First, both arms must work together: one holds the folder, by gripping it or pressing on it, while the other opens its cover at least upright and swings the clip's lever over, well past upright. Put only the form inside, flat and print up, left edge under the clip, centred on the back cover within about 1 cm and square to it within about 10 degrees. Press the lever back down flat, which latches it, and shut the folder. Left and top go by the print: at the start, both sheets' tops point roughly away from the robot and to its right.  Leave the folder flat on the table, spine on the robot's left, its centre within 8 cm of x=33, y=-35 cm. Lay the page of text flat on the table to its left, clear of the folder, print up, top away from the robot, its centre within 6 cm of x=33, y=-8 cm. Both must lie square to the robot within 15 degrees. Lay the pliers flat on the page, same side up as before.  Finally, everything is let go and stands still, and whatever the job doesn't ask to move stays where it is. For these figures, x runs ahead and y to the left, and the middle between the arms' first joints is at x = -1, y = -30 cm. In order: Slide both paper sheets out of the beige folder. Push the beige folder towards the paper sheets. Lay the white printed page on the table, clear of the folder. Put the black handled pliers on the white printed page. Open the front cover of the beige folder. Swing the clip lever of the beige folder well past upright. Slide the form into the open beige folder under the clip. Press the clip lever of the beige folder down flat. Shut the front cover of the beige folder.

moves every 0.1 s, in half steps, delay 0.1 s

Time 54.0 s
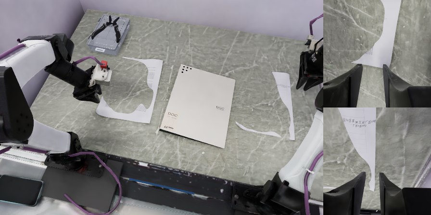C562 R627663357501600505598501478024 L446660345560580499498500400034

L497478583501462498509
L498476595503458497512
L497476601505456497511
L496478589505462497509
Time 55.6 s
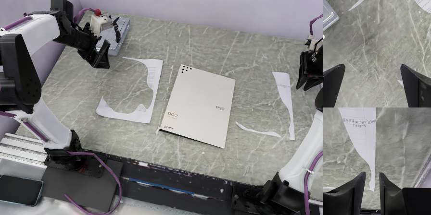C562 R627663357501600505598501478024 L444654384552577537565493424088

L492486631512458507500
L490486632512458507500
L491484636514458507500
L491486636514456507500
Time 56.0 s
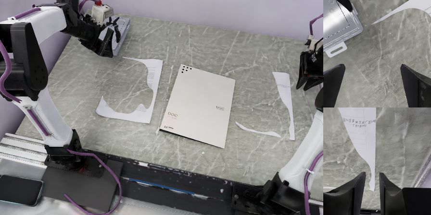C562 R627663357501600505598501478024 L444656400543578545578493438088

L490486634514456507500
L490486634514456507500
L490484634514454509500
L492484633514454509500
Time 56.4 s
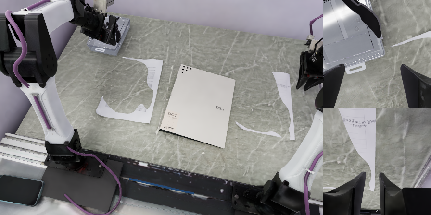C562 R627663357501600505598501478024 L443657415534579552588494453088

L493484625514456509500
L492484596514466507500
L490488578510468506500
L489488568508472506500
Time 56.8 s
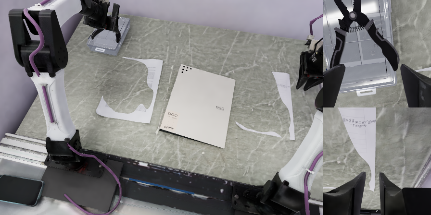C562 R627663357501600505598501478024 L443657428525578558594496465088

L492486572510474508500
L496488563508478508500
L497492550508480508500
L498490546508482506500
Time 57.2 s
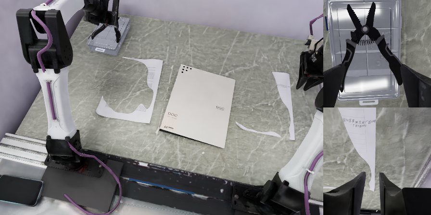C562 R627663357501600505598501478024 L442657435520577560596496474088

L498490544508484506500
L496488544508486508500
L498488544508486508500
L499490539508486508500
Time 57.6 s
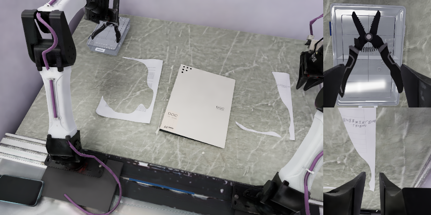C562 R627663357501600505598501478024 L442657438516577561598496479088

L500490533508488508500
L501490529508490508500
L500488525508492508500
L500486527510494508500
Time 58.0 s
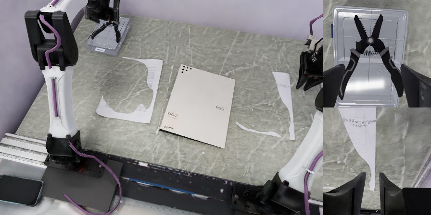C562 R627663357501600505598501478024 L442658439515578561598496481088

L500486527510494508500
L500486527510494508500
L501488522510496506500
L500490516507496504500
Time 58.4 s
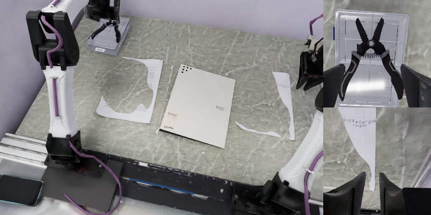C562 R627663357501600505598501478024 L442657441512577562598498483088

L496494511507498503500
L496494511
L498496509
L499498504
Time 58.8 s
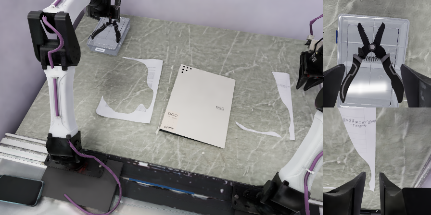C562 R627663357501600505598501478024 L442656442511576564599500484088

hold
hold
L501504496
L501504496
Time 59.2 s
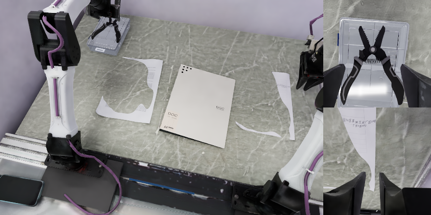C562 R627663357501600505598501478024 L442655443511575565599500484088

L501504496
L501504496
L501504496
L499504494
L499504496
L500516500496500501500
L503526505
L501526506
L500530508494500501500
L501526512
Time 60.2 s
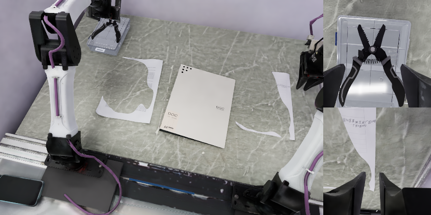C562 R627663357501600505598501478024 L442658443510576564599500484088

L501520514
L501508512
L501500512
L502498516502500500500
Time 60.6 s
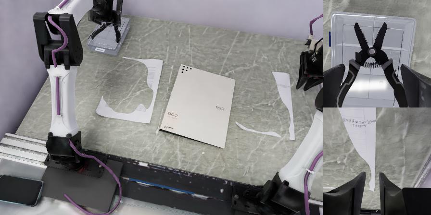C562 R627663357501600505598501478024 L442663443510578562599500484088

L500502518
L500506518
L501506512
L502500510
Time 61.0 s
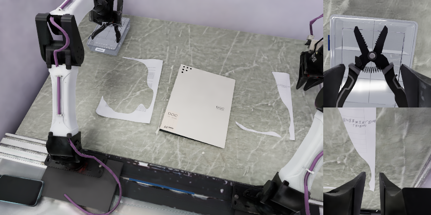C562 R627663357501600505598501478024 L442665445510578562599500484088

L502492510
L502488510
L500488510
L500488510
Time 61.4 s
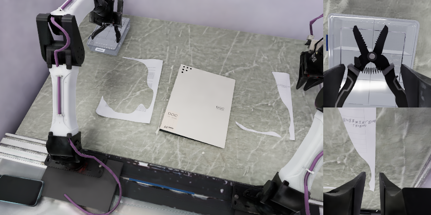C562 R627663357501600505598501478024 L442666445510578561599500484088

L500490508
L501496504500500500460
L500502498498500500460
L501504496496500501460
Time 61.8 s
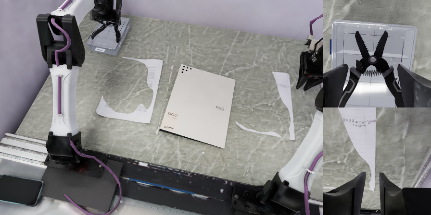C562 R627663357501600505598501478024 L442664446510577563599500484077

L499506496496500501460
L499504496496500501460
L497504497498500500460
L499504496
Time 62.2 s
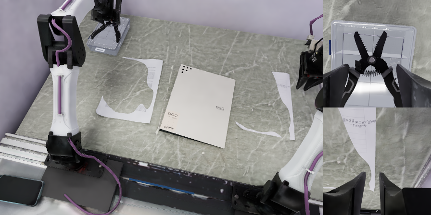C562 R627663357501600505598501478024 L442664446511577563599500484075

L499504496
L501504496
L499504496
L499504496
L499504496
L499504496
L499504496
L499504496
L501504496
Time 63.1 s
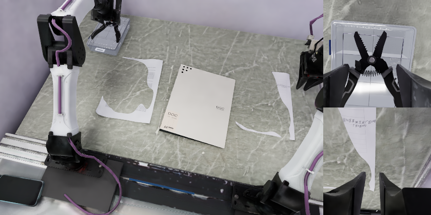C562 R627663357501600505598501478024 L442664446511577563599500484075

L501504496
L499504496
L499504496
L500486490
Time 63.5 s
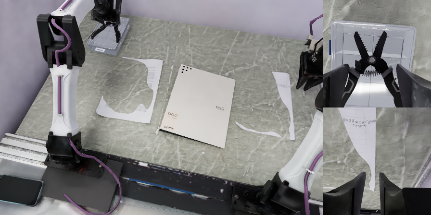C562 R627663357501600505598501478024 L442664446511577563599500484075

L501468485
L509452467
L514436447
L513436452
L514436472
L511438502510500500490
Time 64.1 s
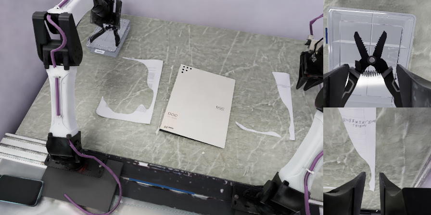C562 R627663357501600505598501478024 L443664439510581558599500483075

L505440513514498499490
L502438516514498499490
L502438518516498498490
L502438518516498498490
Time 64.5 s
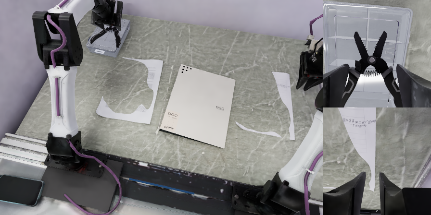C562 R627663357501600505598501478024 L444664437510582556598500483075

L502440518516498498490
L502450518514498497490
L504468516510500498490
L503486514
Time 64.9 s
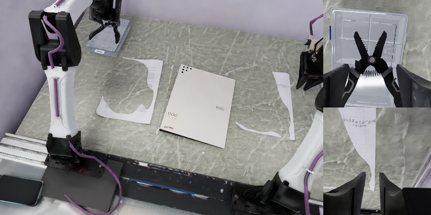C562 R627663357501600505598501478024 L444656439510579561599500484075

L501502506
L503510503
L502512501
L500512502
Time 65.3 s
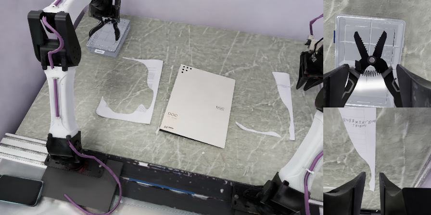C562 R627663357501600505598501478024 L444655440510578562599500484075

L500512502
L500512502
L500512502
L500510502
L500510502
L500510502
L500512500
L500512500
L500512500
L500512498
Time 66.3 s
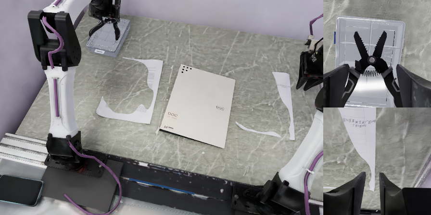C562 R627663357501600505598501478024 L444655440510577562599500484075

L500508498
hold
hold
hold
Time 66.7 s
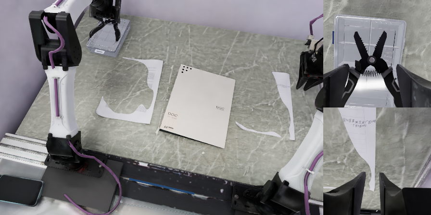C562 R627663357501600505598501478024 L444656440510578562599500484075

L514502472
L528504446
L539506421
L547484411
L546454423512498499490
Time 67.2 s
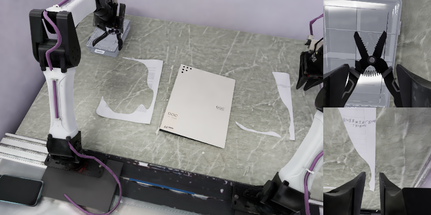C562 R627663357501600505598501478024 L448664431511582556598500481075

L539446431516496498490
L534458428514496499490
L533474422510494498490
L532486416508494498490
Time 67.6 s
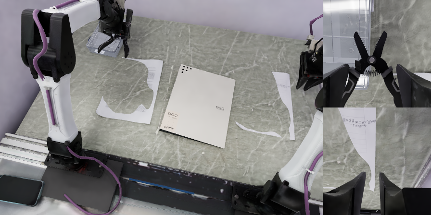C562 R627663357501600505598501478024 L456660420512580559598500479075

L534488416506494499490
L534484416506494499490
L532482418508494498490
L530490417508494498490
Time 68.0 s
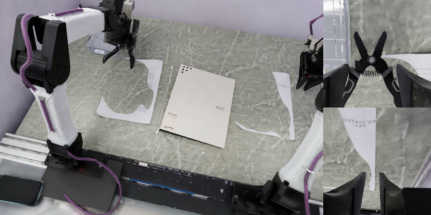C562 R627663357501600505598501478024 L463660407513580559597500478075

L527500414506492499490
L521506417504492499490
L518520418504492499490
L512528419504492499490
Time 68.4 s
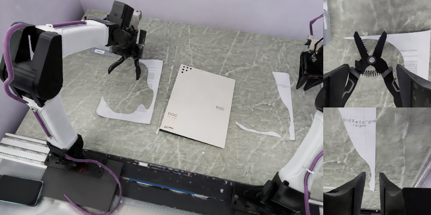C562 R627663357501600505598501478024 L470661394514579560597500476075

L506534421504492499490
L499522445504492499490
L498520457506492499490
L498518466508492498490
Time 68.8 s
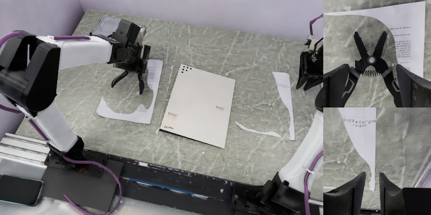C562 R627663357501600505598501478024 L474667382515580559597500475075

L495524462506492499490
L495524460504492501490
L495516468504492501490
L491514480504492499490
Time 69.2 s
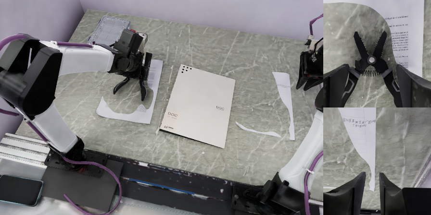C562 R627663357501600505598501478024 L475671377515579559597500476075

L487512489504492499490
L484516492504492499490
L484520492502494501490
L483524490500494502490
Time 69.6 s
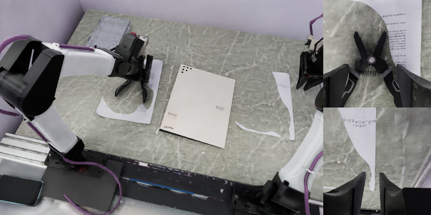C562 R627663357501600505598501478024 L476672376515578561597499476075

L483528490501494504490
L483526488499494504490
L480528486497494505490
L480526484497494505490
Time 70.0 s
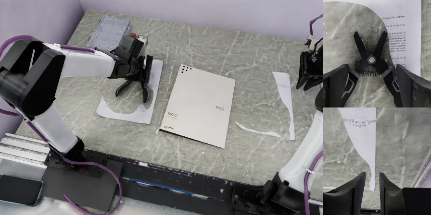C562 R627663357501600505598501478024 L476673377516576563597499477075

L480524484497494505490
L480526484495494505490
L480524484495494505490
L482520486495494505490
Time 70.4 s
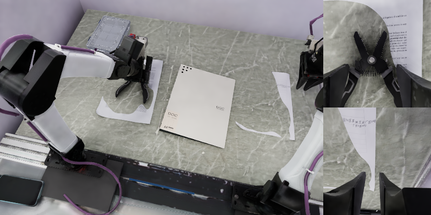C562 R627663357501600505598501478024 L475674376515577563597499477075

L488514491497496505490
L493506496
L495504497
L495504497
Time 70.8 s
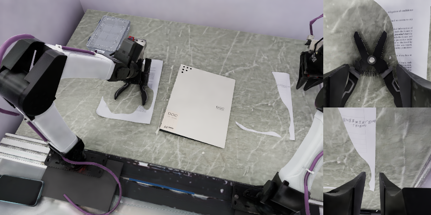C562 R627663357501600505598501478024 L474675375513577562598500479075

L497504497
L497504497
L497504497
L497504497
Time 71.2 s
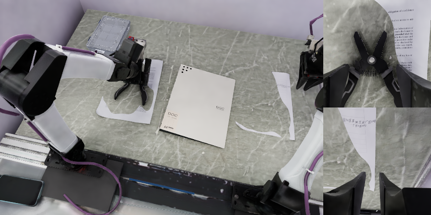C562 R627663357501600505598501478024 L474675375513577562598500479075

L498504499
L497504497
L497504497
L498502499
L498502499
L498502499
hold
L498502499498500500517
L498502499498500500517
L499502496498500500516
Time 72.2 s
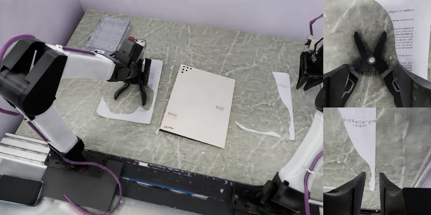C562 R627663357501600505598501478024 L474676375512577562598501480088

hold
L504496499
L502496501
L504496501
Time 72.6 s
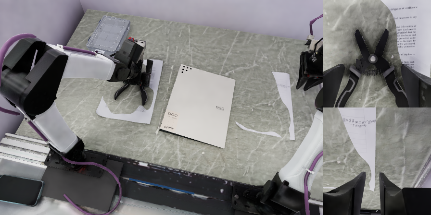C562 R627663357501600505598501478024 L473676375511578561598501480090

L504496501
L504496501
L503466503
L505436503
L505420505
L517402504510508500500
L526402498515514503500
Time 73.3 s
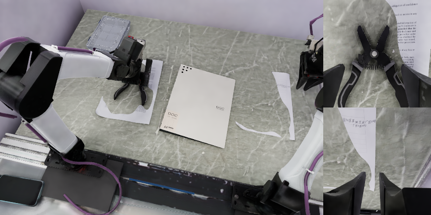C562 R627663357501600505598501478024 L472672374511579560598502480090

L533428476521526511500
L539446464525532519500
R470504493505502511500 L536458463530536522500
R441506485510504524500 L528472461530534524500
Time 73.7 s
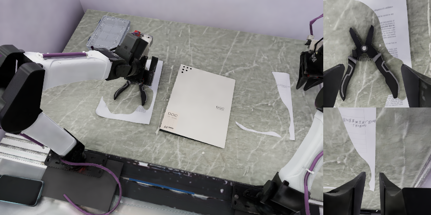C562 R627664357500600505598501478024 L478663369516575564594508468090

R436506482510504524500 L515480478527524518500
R427494495519506528493 L519474483531524517500
R422486508528508530493 L525468484532524515500
R430488510525508527494 L522468487529520512500
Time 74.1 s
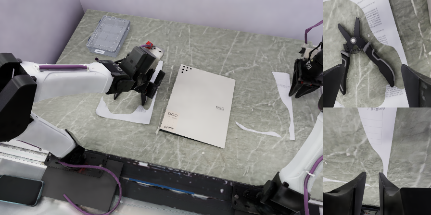C562 R619667351488599504596512476020 L482663362518572567586521454090

R420492509526508531495 L529466483531524511500
R413496512527508535500 L528466481532524513500
R420498509524506531500 L522470487529520512500
R412494509524506533500 L528470481529522512500
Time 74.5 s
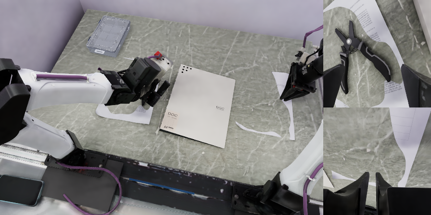C562 R607668347473596511592529473013 L486662355524566572575535443090

R409492513529506534500 L528468481532524513500
R418492511526504531500 L523470484529520510500
R412490510525504535495 L527468477529524512500
R411490513527506537495 L528466479531524511500
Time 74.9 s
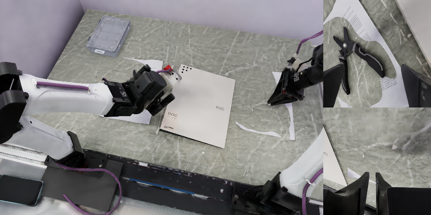C562 R598669345462591518587541472012 L490661351528561574564545438090

R420492511524506533500 L525468484527518508500
R411492507525506537500 L527468477529522510500
R408488511528506539500 L529468477529522510500
R421488513525504535500 L524470480527518508500
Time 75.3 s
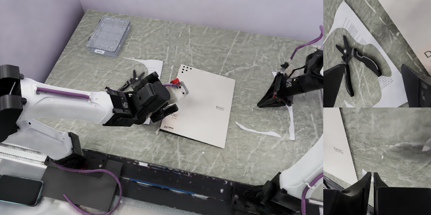C562 R587670343451584525579555472006 L493660346534556575552556435090

R421506514521504530494 L527470475527522510500
R428524525522504526494 L529468475529524510500
R440528522519502520500 L524472480525520509500
R458512522518502514500 L528472473527524510500
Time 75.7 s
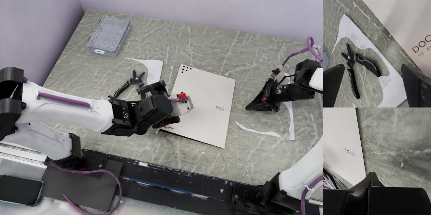C562 R577674341442576530571565473000 L497658340540552575538566435090

R478494530517500510500 L532468470529526512500
R488492526514500509500 L536470461532530515500
R487492513510498508500 L538472454535534518500
R486494510508498508500 L539474456535534518500
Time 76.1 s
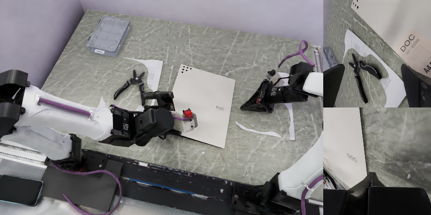C562 R574675343441573534570567475000 L502656334549547574522575438090

R485494508506498507500 L537478458536532520500
R487496505506498507500 L537478456534532521500
R490498502 L539476456534534521500
R492498500 L541486455533532519500
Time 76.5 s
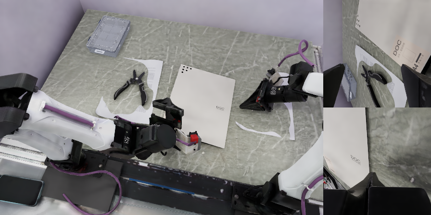C562 R573674345439571536568570477000 L508655326558543569501585447090

L540492460530528515500
L531498474523518511500
L525504484515510505500
L520506491510502498500
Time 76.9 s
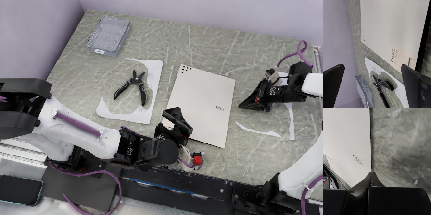C562 R572674345438570536567571478000 L513656319564541564484590459090

L519510493505498495500
L517508494504498493500
L517502494502498491500
L519498493502496489500
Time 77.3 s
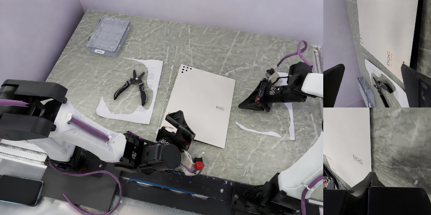C562 R572674345438570536567571478000 L515659317564541564481590461090

L517500494502496489500
L519502493502496489500
L519496495501496487500
L518490498499496488500
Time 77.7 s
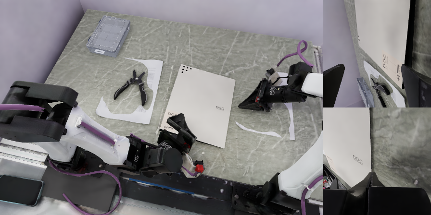C562 R572674345438570536567571478000 L515662317564542565479590462090

L516484498499496488500
L514482499499496488500
L514482499499496488500
L514482499499496488500
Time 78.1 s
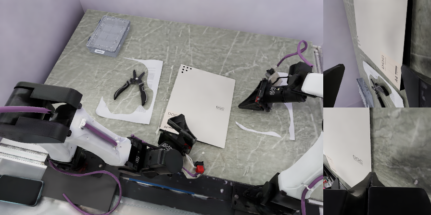C562 R572674345438570536567571478000 L515663316564541565480590462090

L514484499499496488500
L512486499500498490500
L510490500498498492500
L506492501
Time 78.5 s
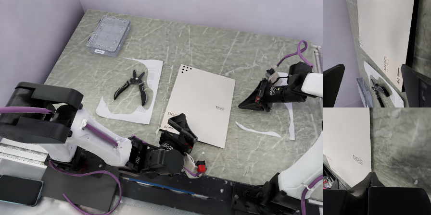C562 R572674345438570536567571478000 L517661316565538566484591462090

L504496499
hold
hold
hold
